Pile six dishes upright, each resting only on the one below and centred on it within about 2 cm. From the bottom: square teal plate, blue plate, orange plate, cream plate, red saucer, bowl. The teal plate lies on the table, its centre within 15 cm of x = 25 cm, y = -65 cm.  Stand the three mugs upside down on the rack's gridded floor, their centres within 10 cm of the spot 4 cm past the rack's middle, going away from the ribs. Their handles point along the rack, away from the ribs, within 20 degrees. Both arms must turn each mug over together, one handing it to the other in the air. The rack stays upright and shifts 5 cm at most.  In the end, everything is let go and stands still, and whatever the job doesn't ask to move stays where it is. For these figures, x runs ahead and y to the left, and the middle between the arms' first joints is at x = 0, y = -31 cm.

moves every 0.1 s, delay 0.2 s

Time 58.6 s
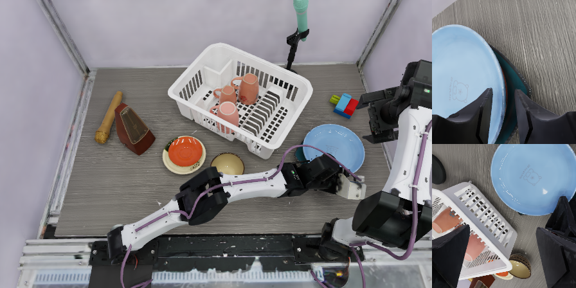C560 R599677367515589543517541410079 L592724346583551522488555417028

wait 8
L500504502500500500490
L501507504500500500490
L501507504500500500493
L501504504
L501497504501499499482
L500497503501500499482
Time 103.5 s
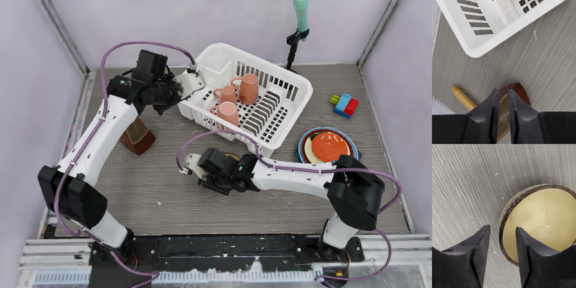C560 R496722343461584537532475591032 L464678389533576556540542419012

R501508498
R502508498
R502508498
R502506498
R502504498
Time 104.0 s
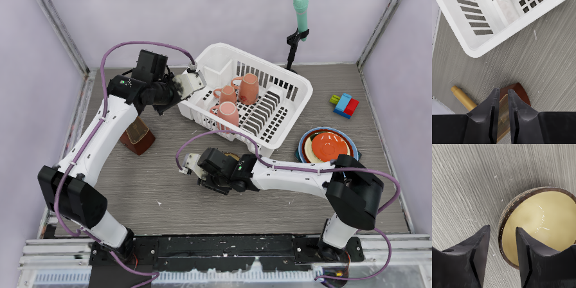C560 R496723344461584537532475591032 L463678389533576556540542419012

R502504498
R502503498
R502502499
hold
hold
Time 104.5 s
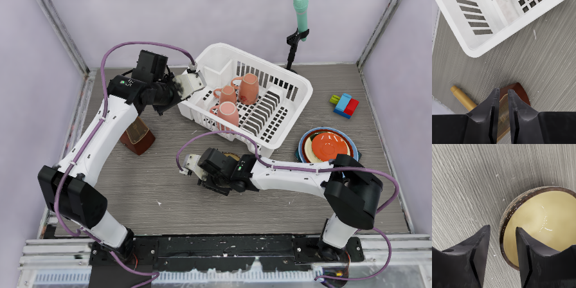C560 R496724344461585536531475592032 L463678389533576555540542419012

hold
R500500500500500500469
R500501500500500500469
R500501500500500500481
hold
R499500501
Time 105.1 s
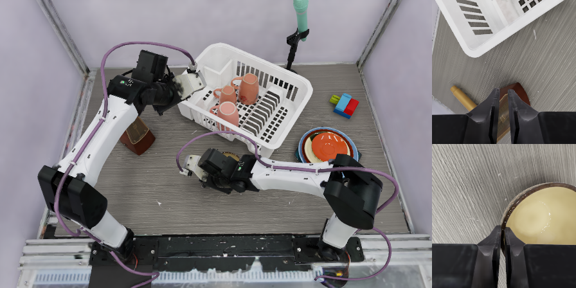C560 R496725343461585535531476592005 L463678389533577555540542418012

R499501501
R500487499
R500474496
R512460486500507500496
R523447478500513501496
R542445472502522503496
R557448470504528504496
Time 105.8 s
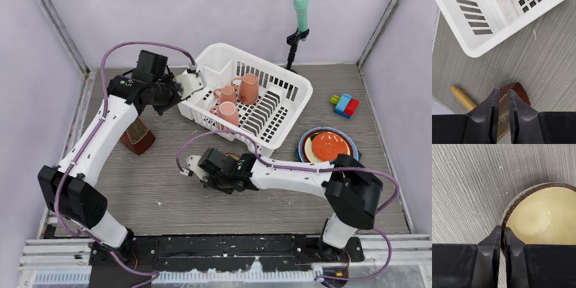C560 R500722340466588533532478592005 L463678389533577555540542418012

R574464479505533503496
R588485486503536499496
R592494501502537497496
R590493513502538497496
R583486529503536498496
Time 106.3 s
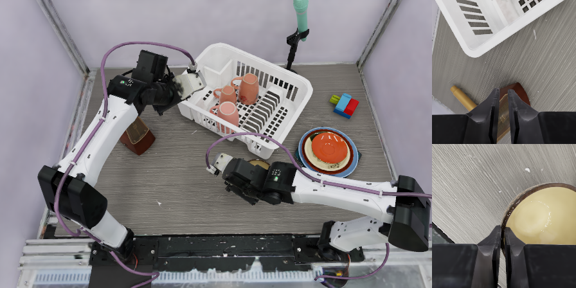C560 R519711331472586543557479580005 L463678389533577555540542418012

R577483535504533498496
R569482539503525497496
R563483540502518496496
R556483542501508497496
R550481545
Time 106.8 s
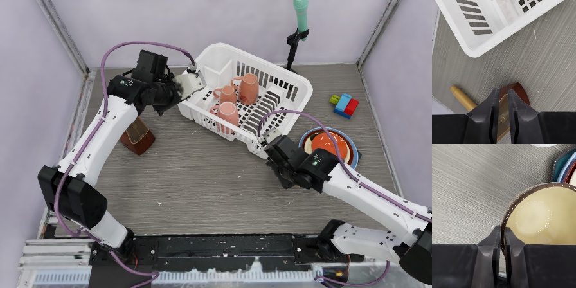C560 R552708345497586551588478542005 L463678389533577555540542419012

R544483550503492500496
R541485555505486500496
R537487555506481501496
R534487554508479501496
R519484542509481501496
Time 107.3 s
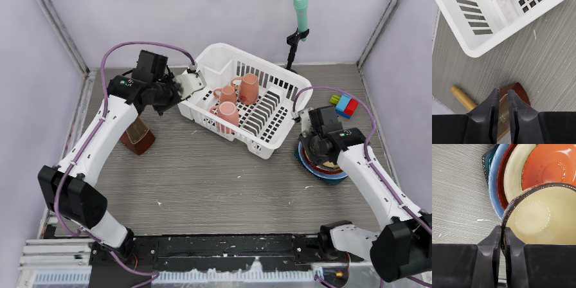C560 R574709359501589545590480538005 L463678389533577555540542418012

R505482530510485500496
R495480519509489500496
R492480516509492500496
R494480514508495500496
R495480514508496500496
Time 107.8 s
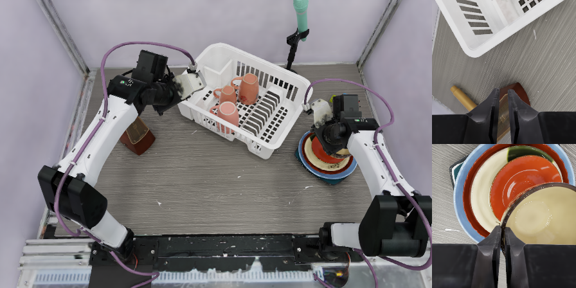C560 R581710366494589546585480549005 L463678389533577555540542418012

R496482512507497500496
R498488508505498500496
R499494503503499500496
R499497500
R500497499
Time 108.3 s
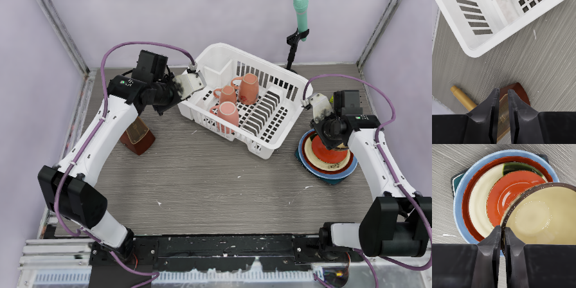C560 R580706370493586551583477551005 L463678389533577555540542418012

R500498499
hold
hold
hold
hold
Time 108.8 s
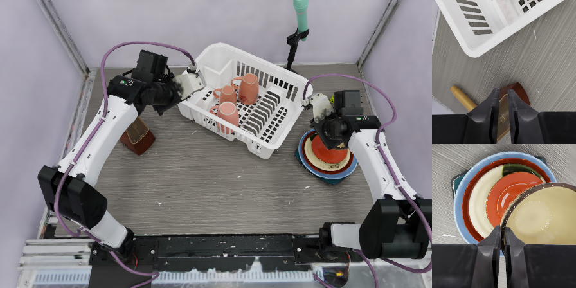C560 R579705370492585552583477551005 L463678389533577555540542418012

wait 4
R499512500498500502496
R499522502496500504496
R498530501496500504496
R499536500495500504496
R500536499496501502496
R501531500497501502496
R501522501
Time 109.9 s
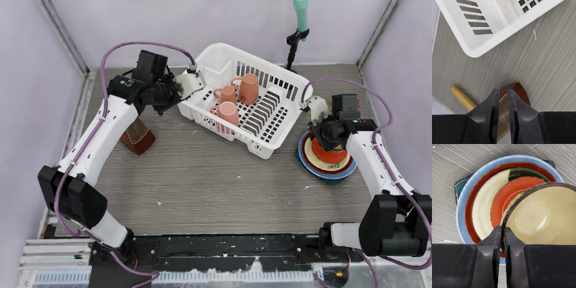C560 R578711370489585551583480552005 L463678389533577555540542418012

R501515502
R502511501498501501520
R502510499497501501520
R502511497496501501517
R502513493494501501500
